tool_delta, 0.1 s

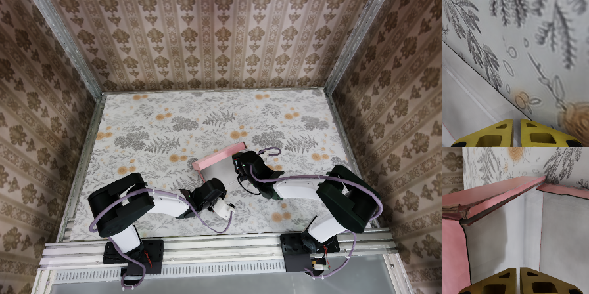R 68 846 464, -38 54 75, 25 84 -47, 0. L 16 922 348, 46 75 48, -50 66 -56, 0. Camera 935, 1 86 52, 100 -1 0

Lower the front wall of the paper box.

R493473515499496499500 L495529501488498502500
